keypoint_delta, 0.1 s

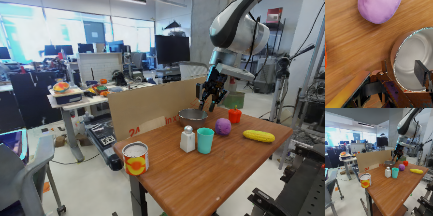R 175 225 606, -26 96 -7, -93 -27 -24, 45. Camera 293, 0 34 94, 100 1 0

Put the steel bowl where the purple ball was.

R498529502506501503498499500
